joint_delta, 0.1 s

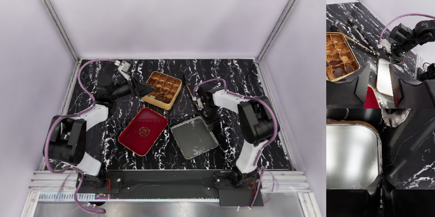R joints 22 105 63 -49 1 -3, 255 -210 17, 0 -3 -100, 42 -91 3, 2. L joints -12 87 43 43 50 -35, 354 87 228, 47 -88 -1, -72 -38 58, 35. Camera -186 22 938, 52 0 -86, 1 -100 0

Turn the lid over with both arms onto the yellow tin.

R500483506482498499498 L500500500500500500501
